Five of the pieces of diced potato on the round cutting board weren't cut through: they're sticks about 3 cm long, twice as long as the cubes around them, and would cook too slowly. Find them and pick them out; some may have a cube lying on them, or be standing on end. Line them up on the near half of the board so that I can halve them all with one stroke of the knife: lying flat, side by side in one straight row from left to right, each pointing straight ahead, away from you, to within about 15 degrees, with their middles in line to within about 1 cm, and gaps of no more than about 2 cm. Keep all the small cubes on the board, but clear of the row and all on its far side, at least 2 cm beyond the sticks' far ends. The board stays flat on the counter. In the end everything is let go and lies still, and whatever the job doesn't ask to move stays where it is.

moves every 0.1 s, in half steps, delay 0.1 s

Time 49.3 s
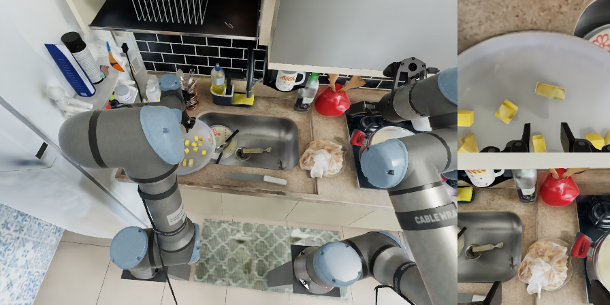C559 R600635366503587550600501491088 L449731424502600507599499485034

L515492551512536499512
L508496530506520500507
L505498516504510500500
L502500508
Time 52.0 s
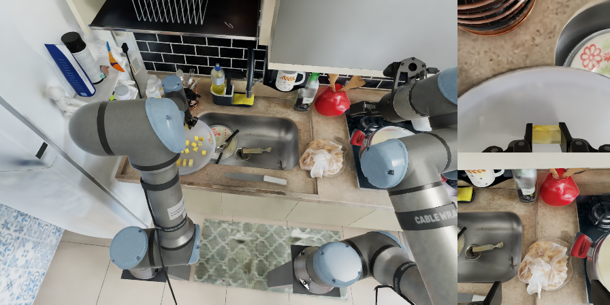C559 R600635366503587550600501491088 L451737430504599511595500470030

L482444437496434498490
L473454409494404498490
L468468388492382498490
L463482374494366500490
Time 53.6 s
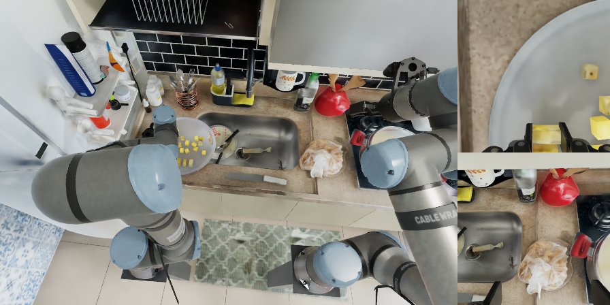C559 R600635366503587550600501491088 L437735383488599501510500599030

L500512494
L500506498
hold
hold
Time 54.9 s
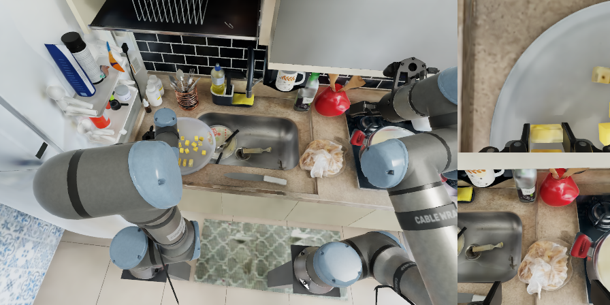C559 R600635366503587550600501491088 L437736382488599500508501600035

L498424504502502500500
L488432533506520504494
L477446559511536509494
L462466602515562519494
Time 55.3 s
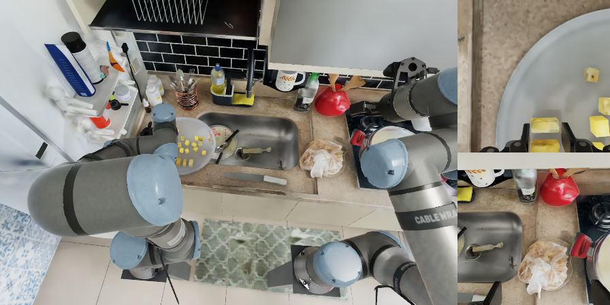C559 R600635366503587550600501491088 L437729384487599502512499599035

L448480637520582527490
L441490660520596535500
L436494672518602541500
L444496651516588539500
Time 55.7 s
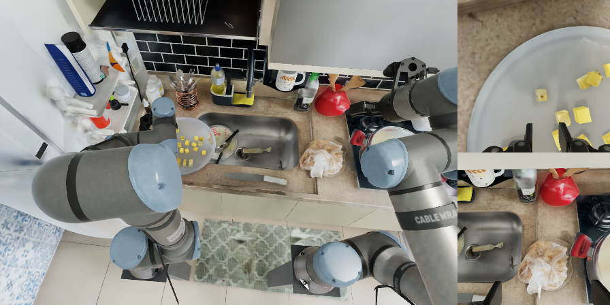C559 R600635366503587550600501491088 L430727400479596516545495589028

L453496627512574535500
L469496586507550526500
L481498553505530518500
L490498529503516510500
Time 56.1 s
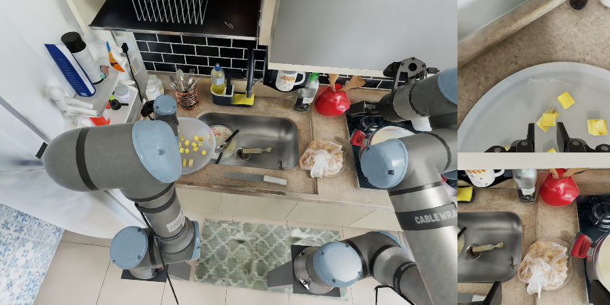C559 R600635366503587550600501491088 L425726414473592527569499573026

L495498516502508506500
L496498508
L498498504
hold
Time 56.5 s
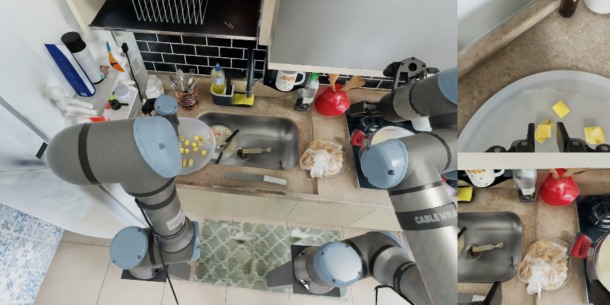C559 R600635366503587550600501491088 L425726416471591529571500570026

hold
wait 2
L500512500
L500524500
L500534500
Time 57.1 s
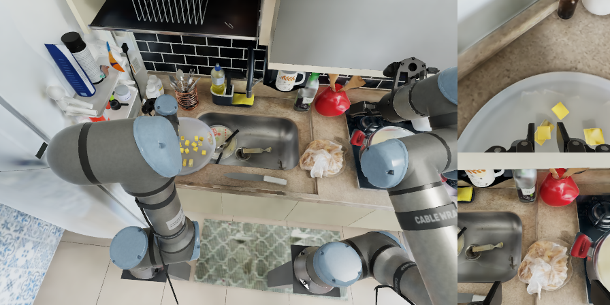C559 R600635366503587550600501491088 L424727416471591530572500570026

L500540498
L500536498
L500532498
L500522498
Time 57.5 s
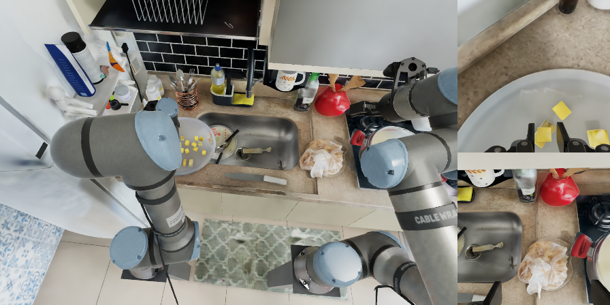C559 R600635366503587550600501491088 L424731416471591530571500570026

L500516498
L500508498498500498475
L500504498498500498475
L500502498498500498475
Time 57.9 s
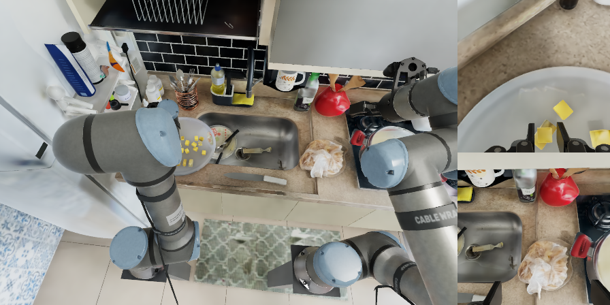C559 R600635366503587550600501491088 L425732416471591529572500570026

hold
L500500500500500500482
L500498500500500500490
L500498500500500500490
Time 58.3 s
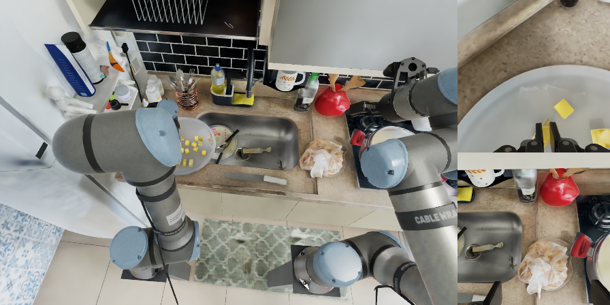C559 R600635366503587550600501491088 L425733416472592529572500570011

L500498500500500500490
L496484496
L493472490
L474486463
L456504436
L452524427
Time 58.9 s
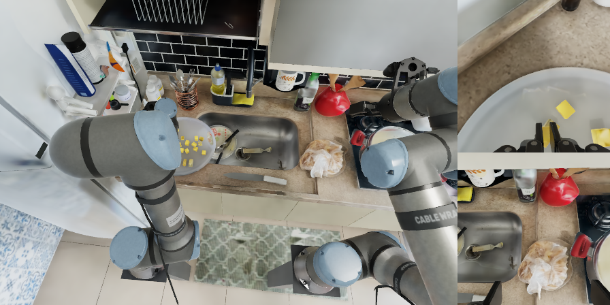C559 R600635366503587550600501491088 L423730414472592529572500570011

L452534427
L465532444
L478528463
L487520479
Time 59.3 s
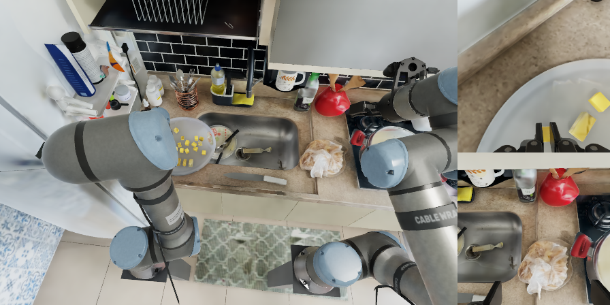C559 R600635366503587550600501491088 L417734406472592529572500570011

L493514488
L498510494
L500506496
L500504498
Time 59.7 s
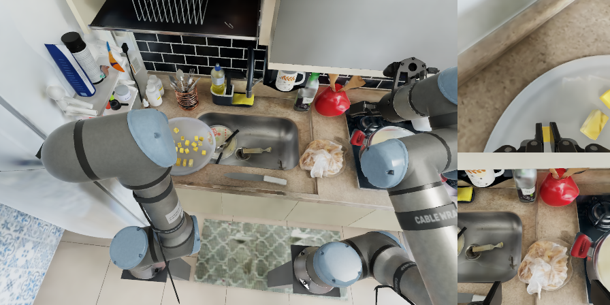C559 R600635366503587550600501491088 L416735405472591529572500570011

hold
hold
hold
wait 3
L500500500500500500518
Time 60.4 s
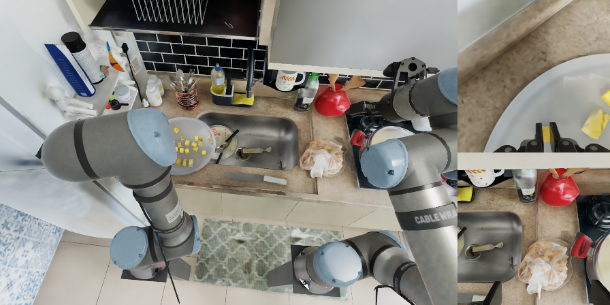C559 R600635366503587550600501491088 L417736404472592529572500570011

L500500500500500500518
L500500500500500500518
L500498500500500500518
L502484502500504500516
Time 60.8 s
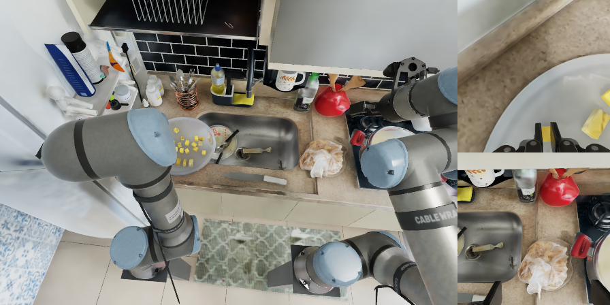C559 R600635366503587550600501491088 L417736404472592529572500570029

L504470506498508500500
L517458523490534497500
L528452538482560493500
L539462554477588489500
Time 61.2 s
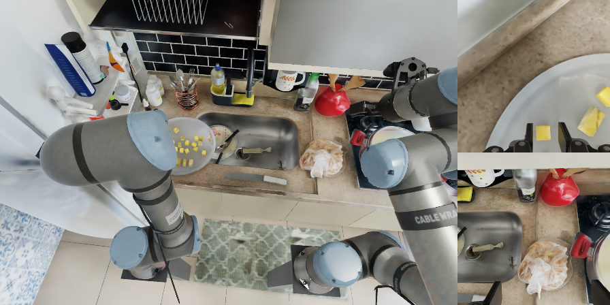C559 R600635366503587550600501491088 L418732406475593528577501564029

L548472565475608487500
L546484562479602487500
L539490554483588489500
L528496538490562493500
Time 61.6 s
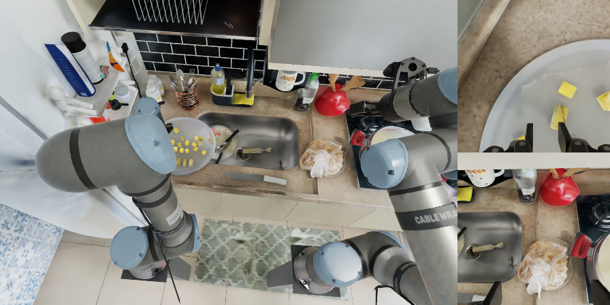C559 R600635366503587550600501491088 L423729413491596526596502527029

L517498523494538494500
L509498514498520498500
L504500508500510498500
L502500504
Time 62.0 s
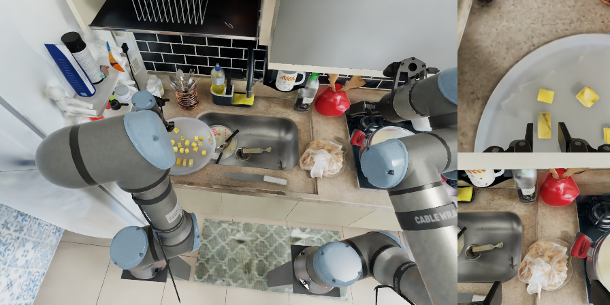C559 R600635366503587550600501491088 L425729415497597524599500512029

hold
hold
hold
hold
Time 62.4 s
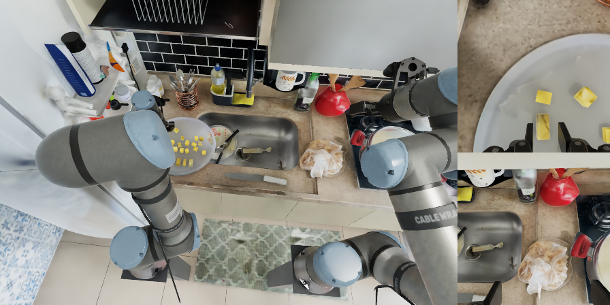C559 R600635366503587550600501491088 L425729416498597525599500510029

hold
L498514500
L500528500
L500538498
L500546498
L500542496
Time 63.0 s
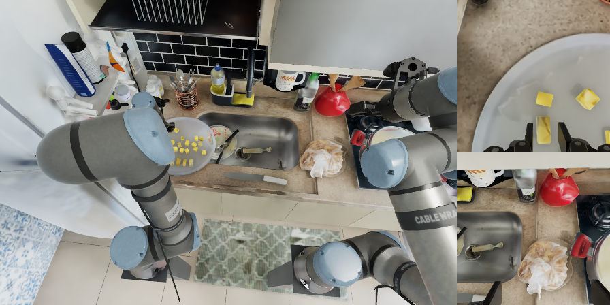C559 R600635366503587550600501491088 L425732416498597525599500511029

L500536498
L500526496
L500518498
L500510498498500500472
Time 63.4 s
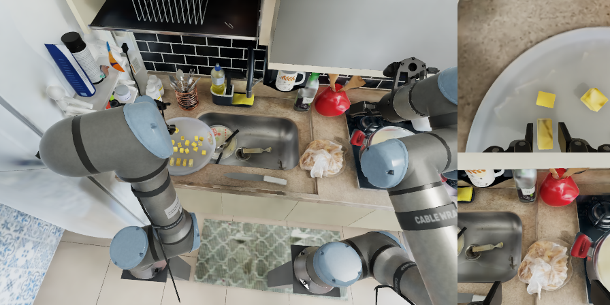C559 R600635366503587550600501491088 L425736416498597525599500511029

L500504498498500500472
L500502498498500500472
hold
L502500498500500500480
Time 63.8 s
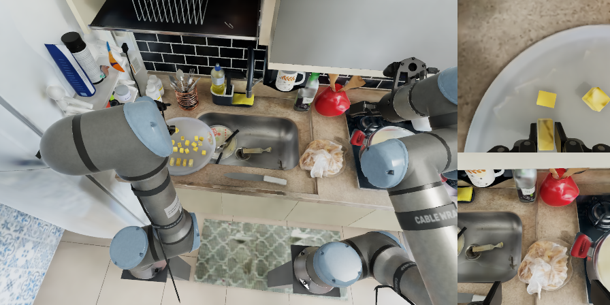C559 R600635366503587550600501491088 L425737416498597524599500511012

L502500498500500500489
L502500498500500500489
L502484492500500500489
L503470486
L509454449500508500490
L513446415500514500490
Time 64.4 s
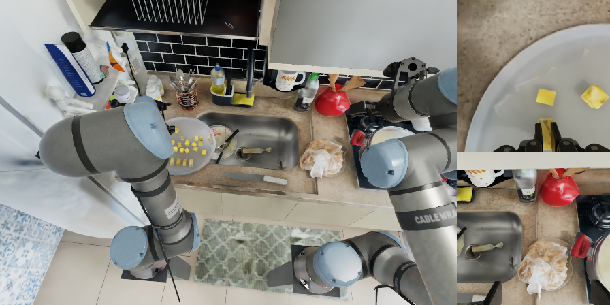C559 R600635366503587550600501491088 L426735415498597524599500511012

L519456375500522500490
L523470346500526500490
L527498338500528500490
L527522338500526500490
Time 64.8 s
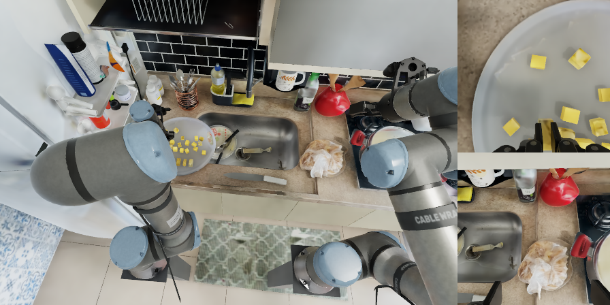C559 R600635366503587550600501491088 L428730399500597524600500501012

L521536375502520500490
L515542411502514500490
L509536447502510500490
L504530472
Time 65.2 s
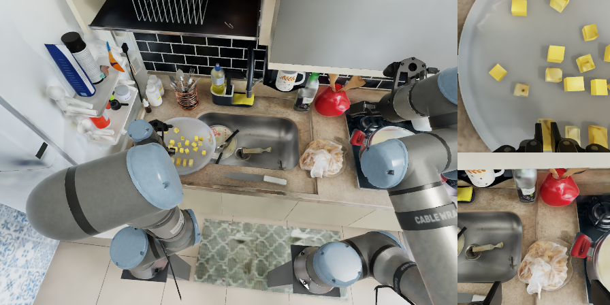C559 R600635366503587550600501491088 L430734385502597524600500493012

L501520488
L500512494
L500506498
hold
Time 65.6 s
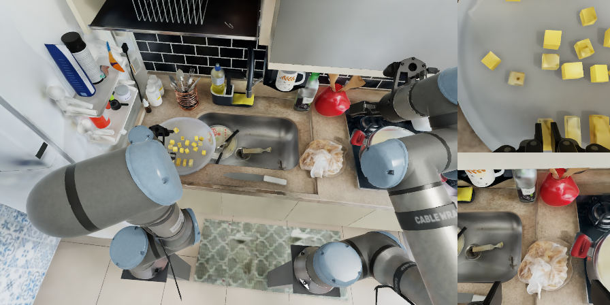C559 R600635366503587550600501491088 L430736383502597525600500492012

hold
hold
L500502500500500500514
L500502500500500500506
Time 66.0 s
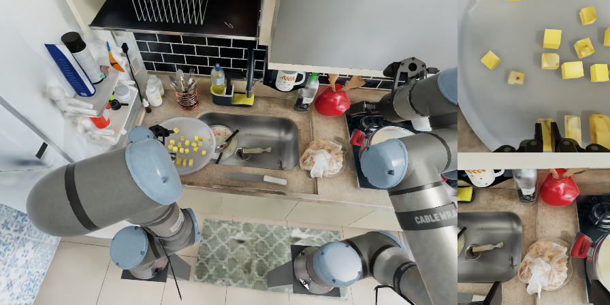C559 R600635366503587550600501491088 L431736383502597525600500492012

L500500500500500500506
L500498500500500500506
L500484500500500500506
L500470500500500500495
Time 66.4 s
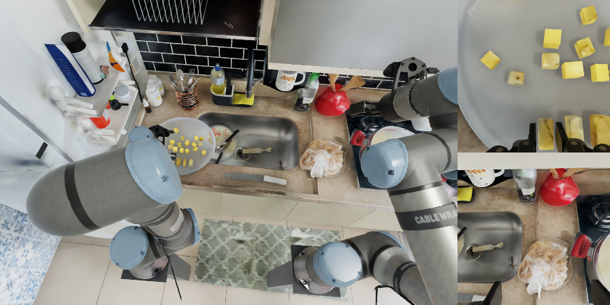C559 R600635366503587550600501491088 L431736383502597525600500492018

L500436498498500500500
L500404496496500500500
L497378484488500501540
L496362470480500503540
